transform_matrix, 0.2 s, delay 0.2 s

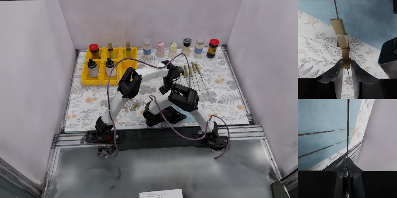R 135 -156 47, 54 -72 -43, 27 -34 90, 1. L 262 -53 59, -19 -13 -97, -57 82 1, 14. Camera -593 17 1155, 61 3 -79, 4 -100 0
right matrix: 0.797 0.269 0.540 0.135 0.603 -0.338 -0.722 -0.156 -0.012 0.902 -0.432 0.047; gripper: 0.001
left matrix: -0.797 -0.574 -0.189 0.262 -0.560 0.819 -0.125 -0.053 0.227 0.006 -0.974 0.059; gripper: 0.014

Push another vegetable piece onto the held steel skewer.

right matrix: 0.797 0.269 0.540 0.135 0.603 -0.340 -0.721 -0.156 -0.010 0.901 -0.433 0.047; gripper: 0.000
left matrix: -0.796 -0.573 -0.197 0.257 -0.557 0.820 -0.134 -0.059 0.238 0.004 -0.971 0.059; gripper: 0.023
